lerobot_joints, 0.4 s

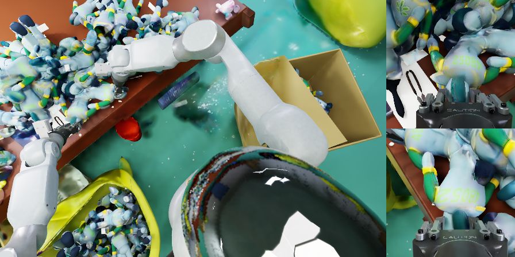R joints 28 74 -90 52 81 -35 -21, 690 -48 322, 30 26 -92, 80 -59 9, 45. L joints -9 -49 59 -65 -74 30 8, 703 184 331, 53 -37 -76, -56 -83 1, 43. Camera 99 20 1233, 20 -21 -96, -71 -70 0
{"right_j1.pos": 28.2, "right_j2.pos": 74.4, "right_j3.pos": -90.4, "right_j4.pos": 51.7, "right_j5.pos": 81.1, "right_j6.pos": -35.2, "right_j7.pos": -20.5, "right_grip.pos": 44, "left_j1.pos": -9.5, "left_j2.pos": -49.1, "left_j3.pos": 58.7, "left_j4.pos": -65.2, "left_j5.pos": -73.9, "left_j6.pos": 29.8, "left_j7.pos": 8.3, "left_grip.pos": 43}

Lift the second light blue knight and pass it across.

{"right_j1.pos": 34.8, "right_j2.pos": 64.6, "right_j3.pos": -91.9, "right_j4.pos": 78.6, "right_j5.pos": 91.0, "right_j6.pos": -33.4, "right_j7.pos": 2.1, "right_grip.pos": 22, "left_j1.pos": -7.3, "left_j2.pos": -36.1, "left_j3.pos": 59.0, "left_j4.pos": -85.8, "left_j5.pos": -75.6, "left_j6.pos": 25.1, "left_j7.pos": -1.6, "left_grip.pos": 19}
